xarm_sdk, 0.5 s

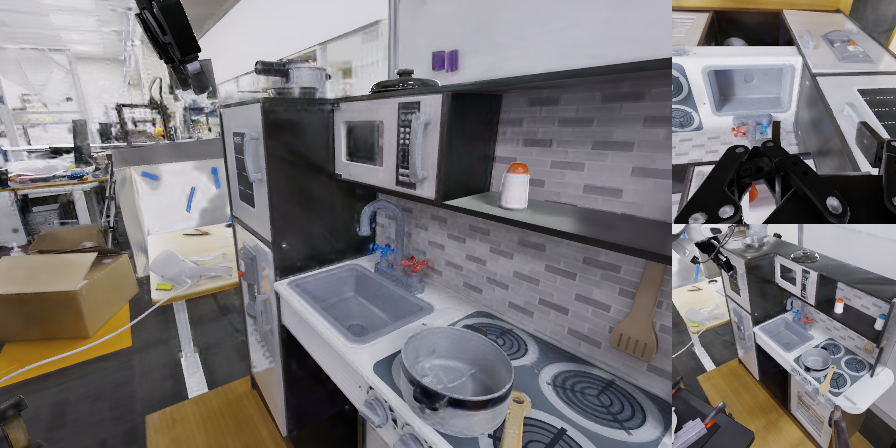R 464 6 372, 41 1 -91, 28 95 14, 67. Camera 192 -445 323, 76 58 -30, 60 -80 -2
arm.set_servo_cartesian([464.2, 5.9, 371.7, 171.3, 22.8, 160.1])
arm.set_gripper_position(637)

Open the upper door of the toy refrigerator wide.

arm.set_servo_cartesian([538.9, 83.7, 332.0, 178.0, 27.1, 160.0])
arm.set_gripper_position(508)
